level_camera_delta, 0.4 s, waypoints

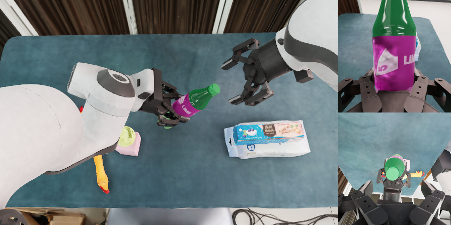R 140 530 304, -58 81 0, 11 8 -99, 85. L 36 684 306, 81 59 1, 5 -4 -100, 57. Camera 875, -1 92 40, 100 1 0

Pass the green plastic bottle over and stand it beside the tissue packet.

R500500500500500500499 L500496497505503496460
